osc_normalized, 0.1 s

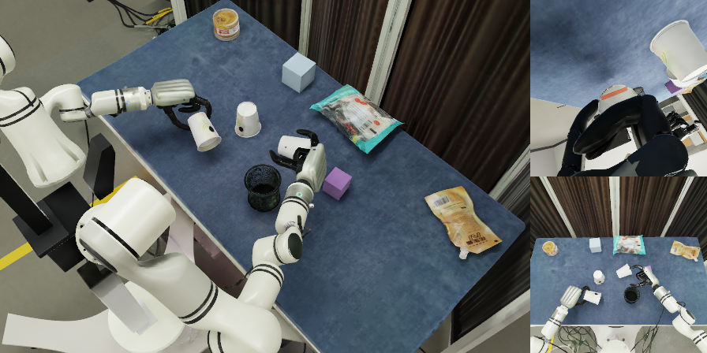R 435 -86 163, 0 99 12, 100 0 0, 81, tips -33 82 128, -46 150 136, -44 80 83, -55 83 62, -71 78 52. L 352 158 88, 1 -76 -65, 87 -31 38, 52, tips 27 89 121, 50 132 139, 49 78 90, 57 81 65, 73 79 54. Camera -39 -554 1080, 35 40 -85, 74 -67 -1

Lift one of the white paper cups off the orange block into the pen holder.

[0.000, 0.000, 0.000, 0.000, 0.000, 0.000, -0.81, 0.000, 0.000, 0.000, 0.000, 0.000, 0.000, 0.000, 0.000, 0.000, 0.000, 0.000, 0.000, 0.000, 0.000, 0.000, 0.013, -0.029, 0.011, 0.098, -0.079, -0.093, -0.02, 0.000, 0.000, 0.000, 0.000, 0.000, 0.000, 0.000, 0.000, 0.000, 0.000, 0.000, 0.000, 0.000, 0.000, 0.000]
